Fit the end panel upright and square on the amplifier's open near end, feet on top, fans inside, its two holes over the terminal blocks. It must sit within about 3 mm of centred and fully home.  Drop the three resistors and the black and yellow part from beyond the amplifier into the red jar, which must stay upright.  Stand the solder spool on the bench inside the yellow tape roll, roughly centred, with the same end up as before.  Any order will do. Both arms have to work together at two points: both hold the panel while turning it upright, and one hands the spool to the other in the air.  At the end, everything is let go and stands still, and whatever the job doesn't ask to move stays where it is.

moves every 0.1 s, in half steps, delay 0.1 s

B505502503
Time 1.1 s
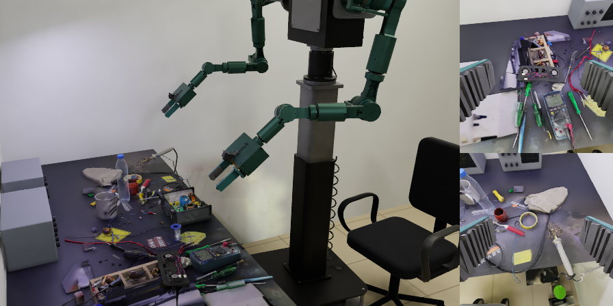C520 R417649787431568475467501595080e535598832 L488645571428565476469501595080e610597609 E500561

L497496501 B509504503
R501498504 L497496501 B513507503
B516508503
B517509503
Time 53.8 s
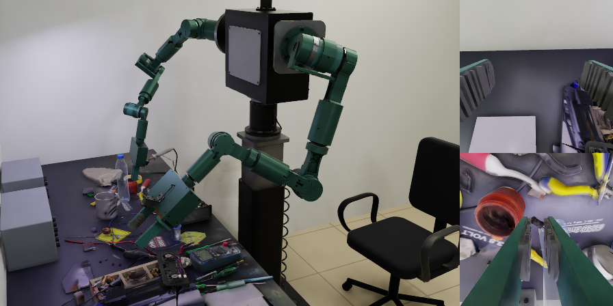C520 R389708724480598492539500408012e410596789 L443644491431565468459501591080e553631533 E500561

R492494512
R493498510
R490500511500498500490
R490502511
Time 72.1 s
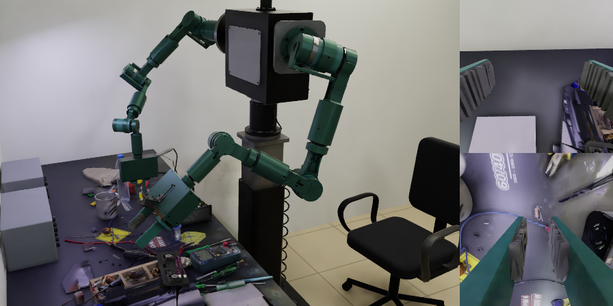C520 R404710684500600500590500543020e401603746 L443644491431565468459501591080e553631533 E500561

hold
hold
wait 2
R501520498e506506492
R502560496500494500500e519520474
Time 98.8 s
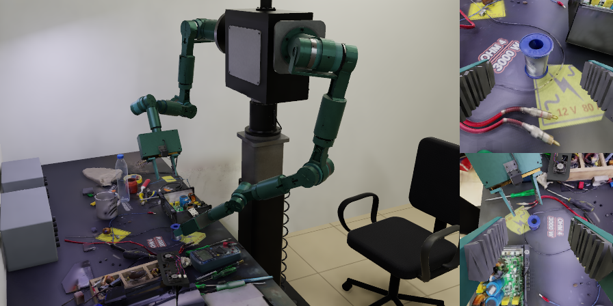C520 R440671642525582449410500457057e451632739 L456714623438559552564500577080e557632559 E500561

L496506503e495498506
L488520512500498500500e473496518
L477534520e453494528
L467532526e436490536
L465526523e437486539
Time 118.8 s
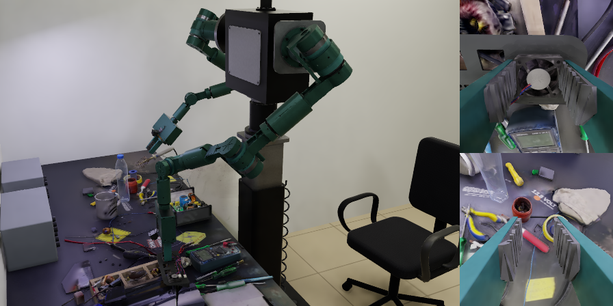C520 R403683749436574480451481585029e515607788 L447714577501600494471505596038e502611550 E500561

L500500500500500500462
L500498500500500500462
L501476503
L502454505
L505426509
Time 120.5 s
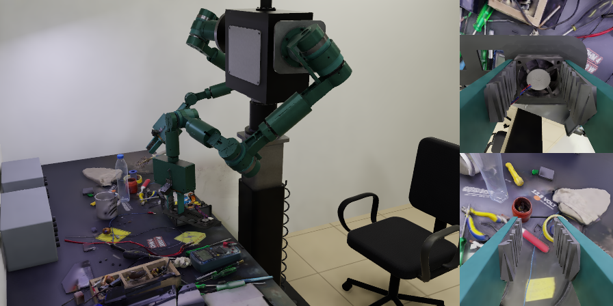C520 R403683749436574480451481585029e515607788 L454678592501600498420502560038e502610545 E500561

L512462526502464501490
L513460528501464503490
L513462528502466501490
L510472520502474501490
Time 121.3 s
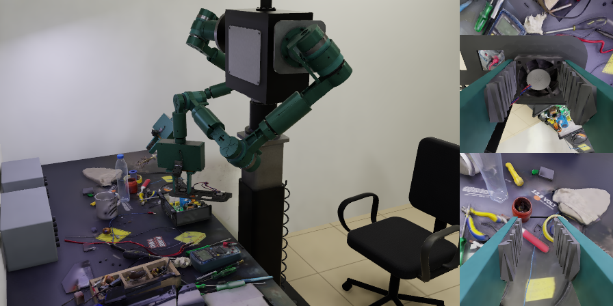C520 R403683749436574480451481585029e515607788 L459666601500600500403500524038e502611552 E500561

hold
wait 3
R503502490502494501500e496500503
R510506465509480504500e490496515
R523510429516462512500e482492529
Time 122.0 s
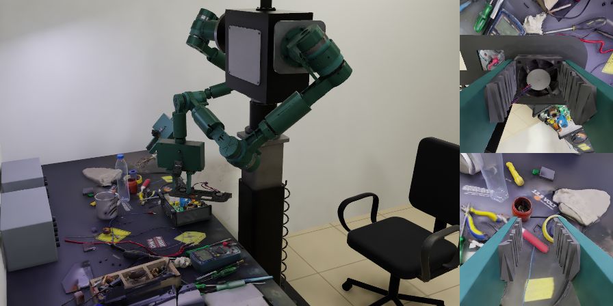C520 R403683749436574480450480584029e515607788 L459666601500600500403500524038e502611551 E500561

R540508402518448518500e475486539
R560504385517438519500e470484543
R577498382515436520500e468482543
R586490390511440523500e468482540
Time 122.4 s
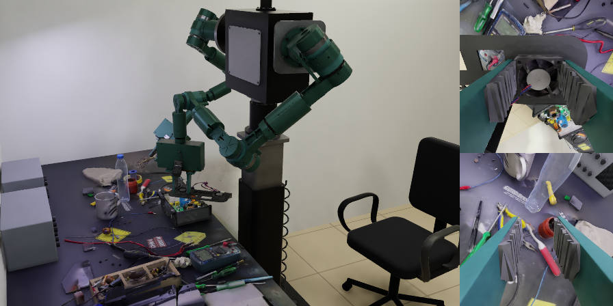C520 R413685726438569463425461553029e509605796 L459666601500600500403500524038e502611551 E500561

R579486414507450519500e473484534
R552490447502468510500e483490521
R520496481501488503500e494496508
R504498497
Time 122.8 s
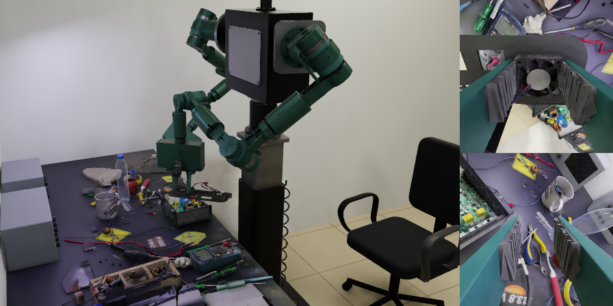C520 R427682710444564448417451527029e504602802 L459666601500600500403500524038e502611551 E500561

hold
hold
hold
R501502489497498501500e498504495
R501508461495492506500e489520486
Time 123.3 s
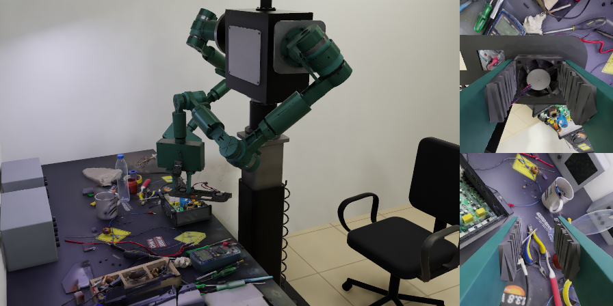C520 R427683710445564447417450526029e503603802 L459666601500600500403500524038e502611551 E500561

R503512419492484512500e474540470
R505512378489474519500e459558456
R515506343486466524500e444570442
R530494317483458532500e430574429
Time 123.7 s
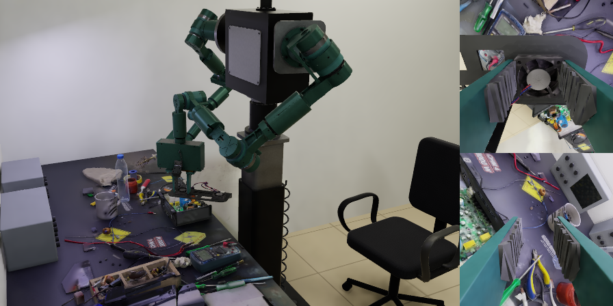C520 R429686690447555435420443517029e497612795 L459666601500600500403500524038e502611551 E500561

R548478299481450540500e420572417
R567464295479446548500e409566408
R584450312478444551500e403554407
R595446330477442553500e397542404
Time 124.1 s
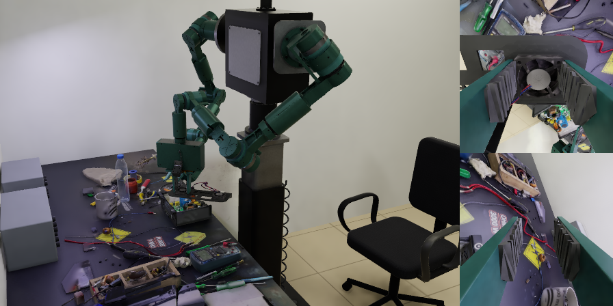C520 R441681649464531412439421498029e480626778 L459666601500600500403500525038e502611551 E500561

R604446357479442559500e397530404
R598452392479448559500e403516411
R588466427481454553500e417506423
R571478454484462543500e430498438
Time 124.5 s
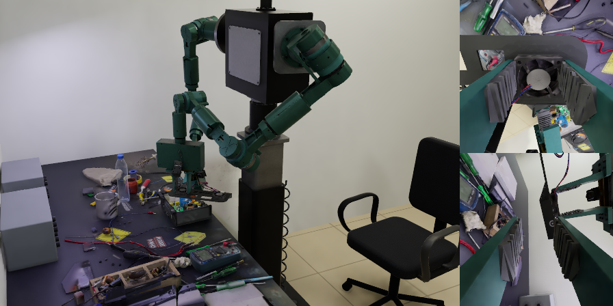C520 R461673624492509401474404493029e461631761 L459666601500600500403500524038e502611551 E500561

R548486474488472534500e447494453
R525492485492482521500e469496472
R511498496497492507500e490498489
R503498499
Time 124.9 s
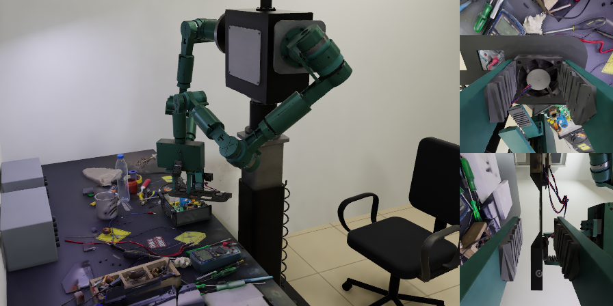C520 R472670617513500401500400500029e450631750 L459666601500600500403500524038e502611551 E500561

hold
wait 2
R503500479e499500479
R512496437499500497500e493498430
R518492407e488492396
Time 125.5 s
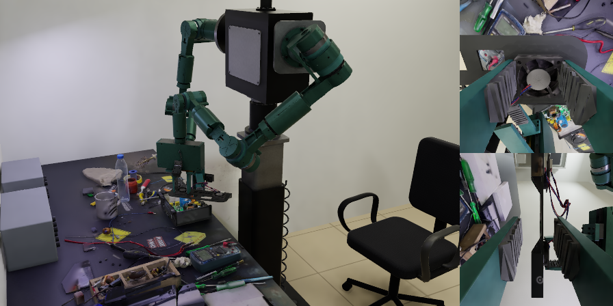C520 R473670614514500401501400500029e450631746 L459666601500600500403500524038e502611551 E500561

R515488418e490488411
R507490463e495494460
R500496491
hold
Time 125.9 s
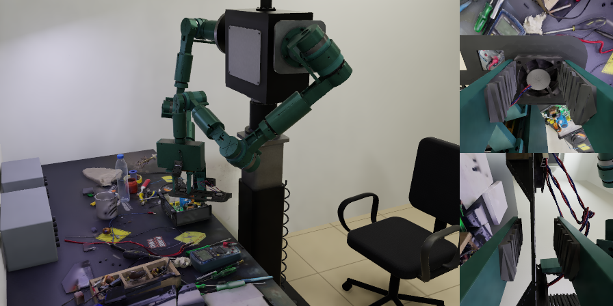C520 R475667600514498401499400501029e448629732 L459666601500600500403500524038e502611551 E500561

hold
hold
hold
R500498500501500503471
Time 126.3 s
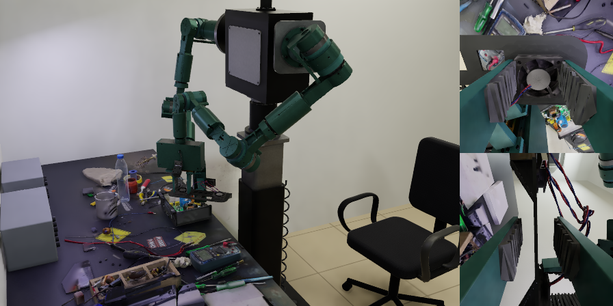C520 R475668601514499401499400501029e448629732 L459666601500600500403500524038e502611551 E500561

R500498500501500503471
R502500501500500500481
R500500500500500500492
hold
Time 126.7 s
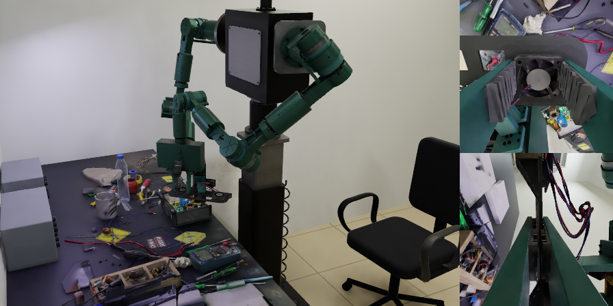C520 R475668601514500401501400500004e448629732 L459666601500600501403500524038e502611551 E500561

hold
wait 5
R501498503503500499497 L500498500503500499490
R501494503505500498497 L501496503505500498490
R500490504512500497497 L500492504512500497490
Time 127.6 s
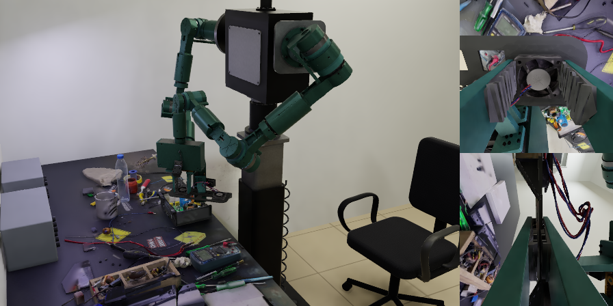C520 R475668601514501401501400499004e447629733 L459666601500600501403500524038e502611551 E500561

R500488509519498498497 L499488506519498498490
R501484512524498496497 L499486506526496497490
R500480513529498496497 L501484507529498494490
R498484514533498496497 L503482508531498495490
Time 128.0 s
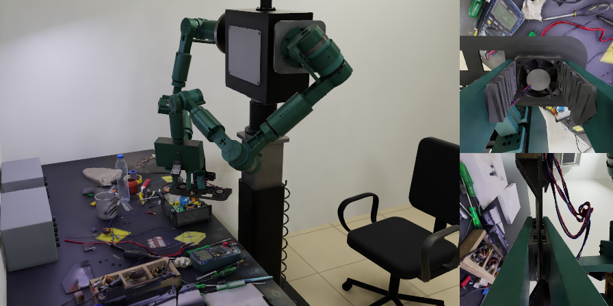C520 R475665603515516403498401483004e442629739 L459663603503599517403499524039e504612546 E500561

R500478513533496496497 L500480509533496496490
R499482515533496496497 L500482509534496494490e518508462
R498478513531498495497 L500482509534498494490e519508465
R499476511532498493497 L500482509534496494490
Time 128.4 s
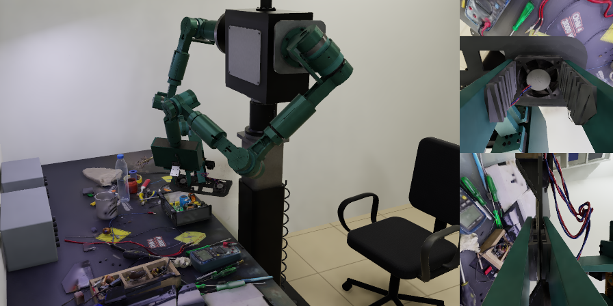C520 R475660606518539410495409460004e436626739 L459659605506591540402497521039e508614538 E500561

R501476512534498494497 L500482509534496494490
R501476512534498494497 L500484509533496496490
R501476512531496495497 L500484509533496496490
R500476509532498493497 L502482510532496493490
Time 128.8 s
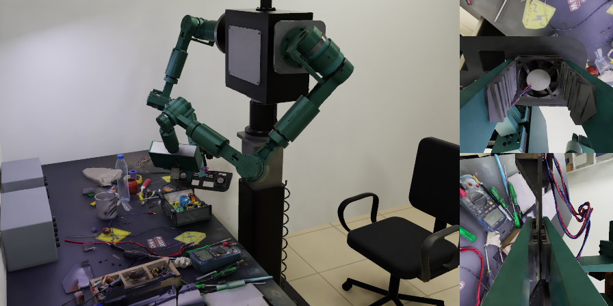C520 R476656609522559422493422438004e431623730 L459655607508578562402496518038e513617534 E500561

R498476508531498495497 L501482512532498493490
R502474510533496496497 L499482511534498494490
R502476510534496494497 L501482512534496494490
R501474507531498495497 L501482512533496496490
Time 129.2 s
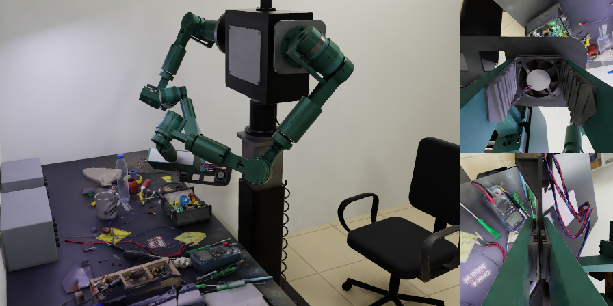C520 R476652611525574437491437423004e427618718 L459652609510563577401496516038e517619533 E500561

R501474507531498495497 L499484511533496496490
R500476509531496495497 L501484512534496494490
R502476510531496495497 L500482513534498494490
R502478510534498494497 L500482513534498494490
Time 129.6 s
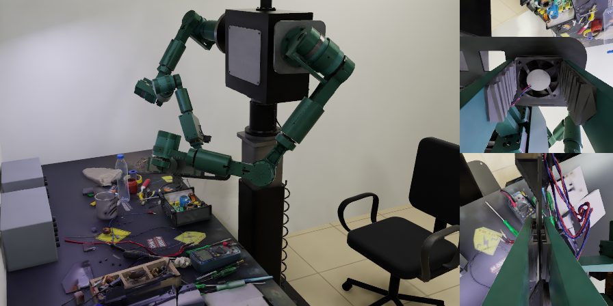C520 R476647614530587461491461408004e426608701 L460649612510538592401496512038e521622535 E500561

R503476508532498493497 L501482512534496494490
R503476508531498495497 L501484512532496493490
R503478508531498495497 L500484513531496495490
R501482507524498496497 L499484511527496495490
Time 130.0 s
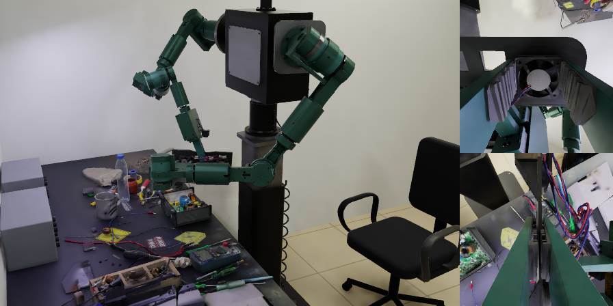C520 R476643616534592481492482402004e427599690 L460646614509517598401498510038e521623538 E500561

R500484504520498496497 L500488509522498495490
R501490503514500498497e498466477 L499492506514500498490
R502492501509500500497e494472484 L500494504508500497490
R497496501
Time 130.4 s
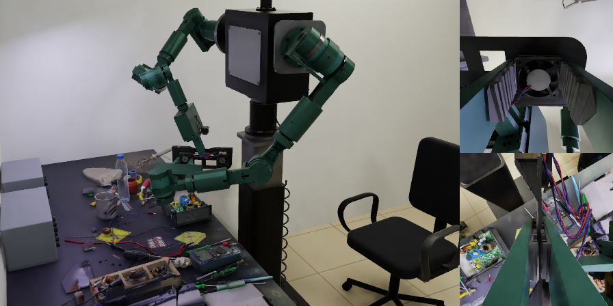C520 R476640617537593496493499400004e429591682 L460644616508500600400499508038e520623541 E500561

hold
hold
hold
L498500499500498500514
L498500499500498500514
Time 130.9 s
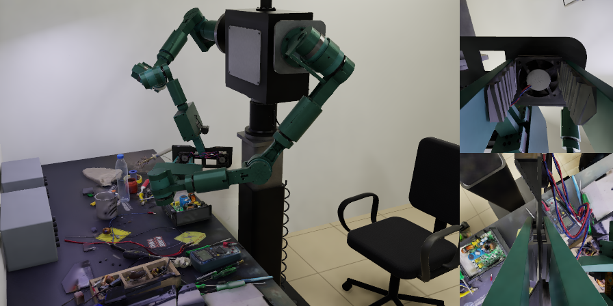C520 R476640617537593497492500400004e428590682 L460643616508499600400499508039e520623541 E500561

L500500500500500500511
hold
hold
hold
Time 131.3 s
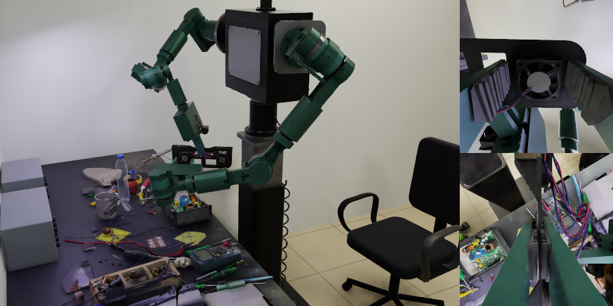C520 R476640617537593497492500400004e428590682 L460644616508500600400500508051e520623541 E500561

L498486481
L498474463
L495458442
L493442426
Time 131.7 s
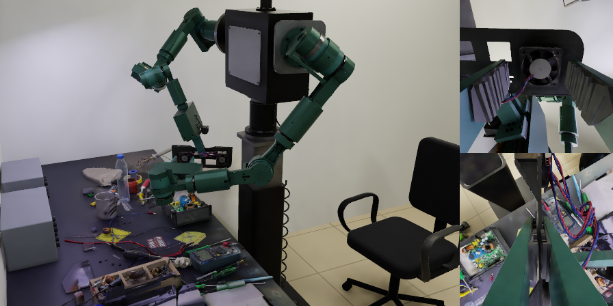C520 R476640617537593497492500400004e428590682 L460640611508500600400501508051e520623538 E500561

L495450440
L498462454
L498482477
L499494497
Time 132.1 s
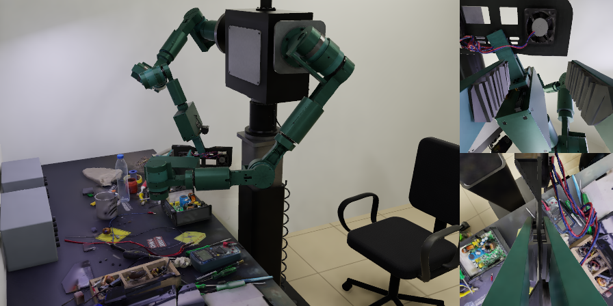C520 R476640617537593497492500400004e428590682 L459631600508499600400500508051e521621531 E500561

hold
hold
R497504501e499502502
R489516504501508503497e495508511
R475534510502516510497e488516521
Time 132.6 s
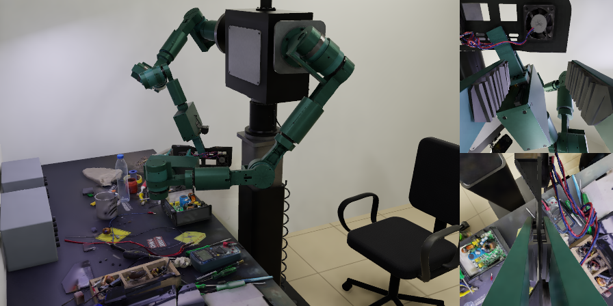C520 R476640617536593497491500400004e428590682 L459630600508499600400500508051e521621531 E500561

R461550517502520514497e483524532
R455564525501524516497e478532541
R449576533500530518497e475538552
R447582541498534517498e472540562
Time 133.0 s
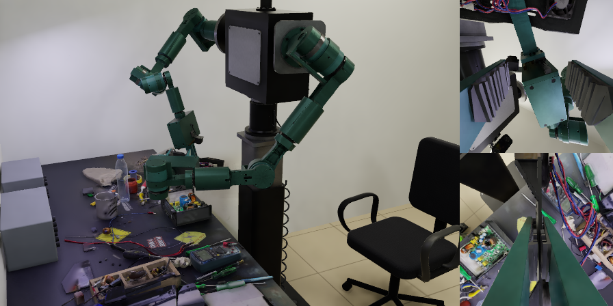C520 R468651621525596492474499403004e424596689 L459630600508499600400500508051e521621531 E500561

R446584552498534519498e471542570
R453584562496534518498e473542578
R461582572495534515498e474540585
R472578582492534512498e475536593
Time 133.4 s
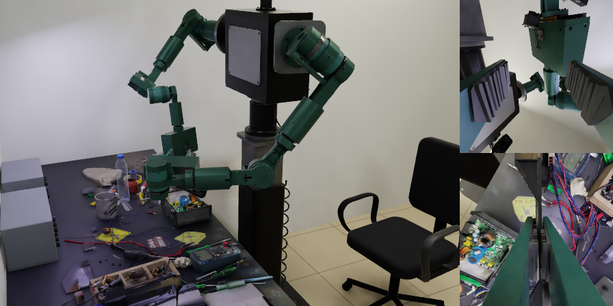C520 R458667630511598486453493412004e419603702 L459630600508499600400500508051e521621531 E500561

R484572588491532509498e478532596
R498564597491528505498e482528598
R514552600489526499498e483522600
R526540603490524493498e485514600
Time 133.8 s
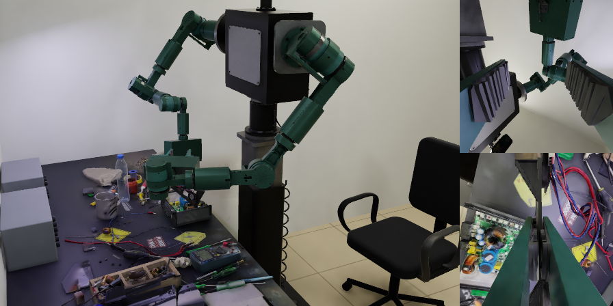C520 R455683651500597477431483429004e414611724 L459630600508499600400500508051e521621531 E500561

R535528601492522489498e488508594
R544516601493522488498e493504588
R552506596494520484497e494498581
R552498590495516482497e495494575
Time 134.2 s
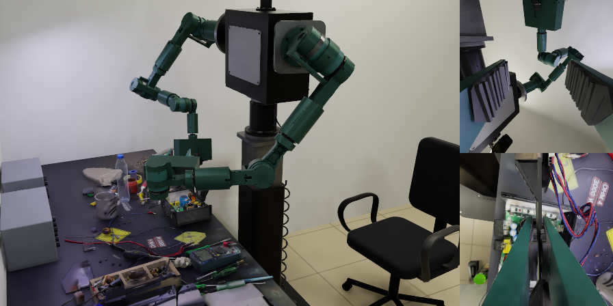C520 R464688672503595470419485444004e412612744 L459630600508499600400500508051e521621531 E500561

R552492581495514482498e497492567
R547486569497514483497e497490556
R539486557498512486497e499492544
R527488540500508491497e500494529
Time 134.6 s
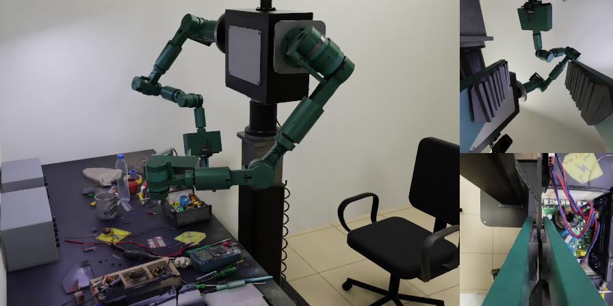C520 R474686688512593466411494454004e411611757 L459630600508499600400500508051e521621531 E500561

R517492524501504494497e500496518
R507496508e499498506
hold
hold
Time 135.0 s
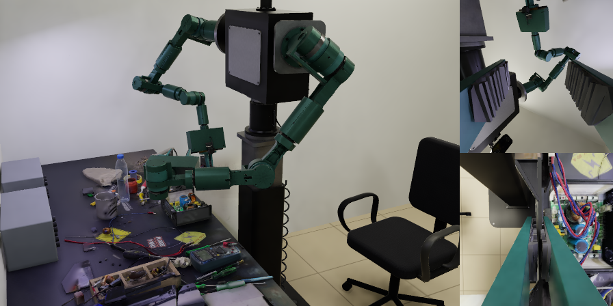C520 R478685692515593466410498456004e411610760 L459630600508499600400500508051e521621531 E500561

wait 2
R499514497e502502501
R501550489e506506496
R500588487e512512493
R495610487e515514492
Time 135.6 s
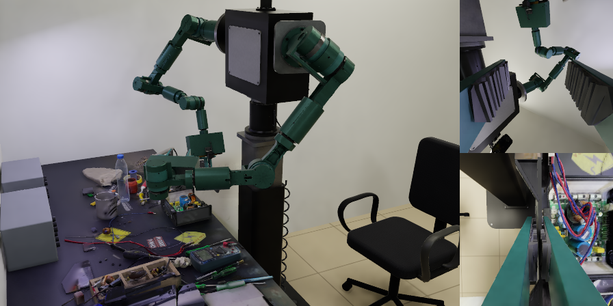C520 R477692691514593466410498457004e412611760 L459630600508499600400500508051e521621531 E500561

R493614497499500497497e517514493
R491596500e514512494
R494556504e509508495
R496524503e504502497
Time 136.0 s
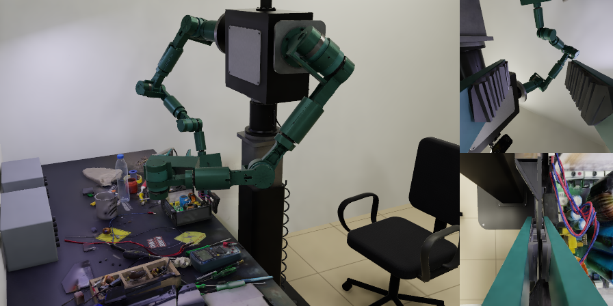C520 R474714690515593466410498457004e415614758 L459630600508499600400500508051e521621531 E500561

R500504500
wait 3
R497500496
R493500497
R491502496
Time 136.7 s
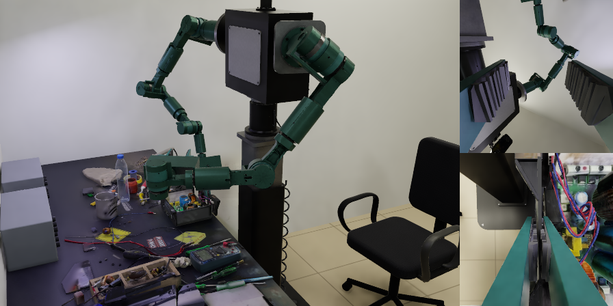C520 R475715690515593465410499457004e415614758 L459630600508499600400500508051e521621531 E500561

R493502497
R493500497500498500514
R493500497
R493498497
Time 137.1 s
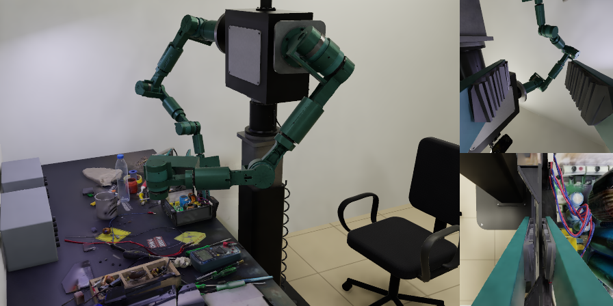C520 R473715689516592465410499456012e414614757 L459630600508499600400500508051e521621531 E500561

R495496497500500500491
R495494497499500502491
R494494499
R496496500
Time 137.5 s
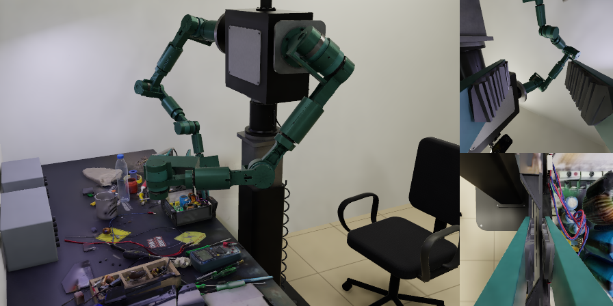C520 R473715688516592465410499456007e413613756 L459630600508499600400500508051e521621531 E500561

R494498499
R493500497
R491500496
R491500496
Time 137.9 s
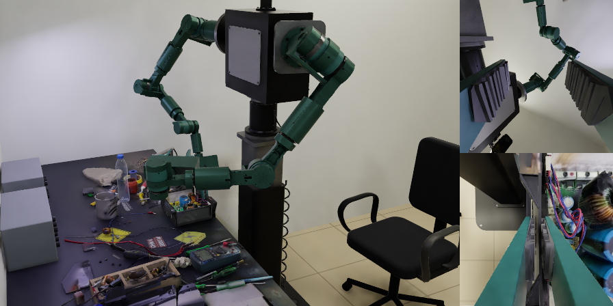C520 R472714688516592465410499456007e413612756 L459630600508499600400500508051e521621531 E500561

R491500496
R491500496
R491500496
R490500497
